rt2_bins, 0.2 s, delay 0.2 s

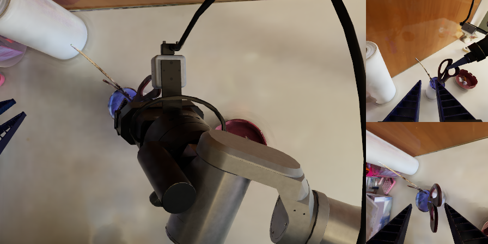R 389 35 174, 48 53 -70, 11 -83 -55, 62. L 364 203 275, 65 -67 -37, -68 -73 13, 27. Camera 303 -200 861, 7 24 -97, 2 -97 -24

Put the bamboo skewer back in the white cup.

0 119 107 148 128 128 128 103 128 128 128 128 128 128 187
